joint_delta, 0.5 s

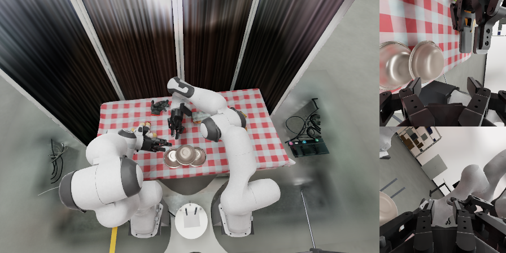R joints 15 61 14 -68 35 48 118, 361 86 201, -100 6 3, 6 57 82, 30. L joints 11 -17 1 -168 -65 114 13, 295 132 177, 4 -84 -54, 3 -54 84, 72. Camera -151 5 1264, 47 0 -88, -1 -100 0

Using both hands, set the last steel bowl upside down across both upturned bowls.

R500500500500500500500501 L500505500501498501505499
